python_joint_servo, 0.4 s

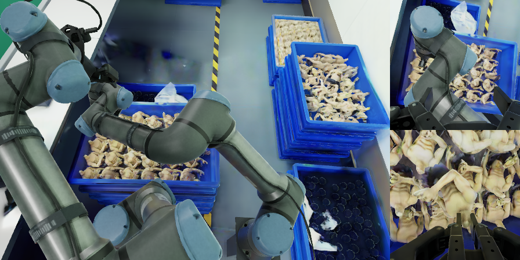R joints -28 -142 -59 -68 104 157, 435 435 643, -21 14 -97, -97 8 22, 14. L joints -51 -62 -101 -97 77 26, 367 301 1031, 29 -7 -95, 18 -98 13, 87. Camera -92 -14 1600, 50 2 -87, 5 -100 0
right.servo_j([-0.482, -2.472, -1.031, -1.181, 1.822, 2.738])
right.gripper.move(0.014)
left.servo_j([-0.884, -1.074, -1.762, -1.686, 1.336, 0.450])
left.gripper.move(0.087)

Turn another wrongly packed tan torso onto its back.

right.servo_j([-0.499, -2.502, -1.038, -1.150, 1.856, 2.765])
right.gripper.move(0.000)
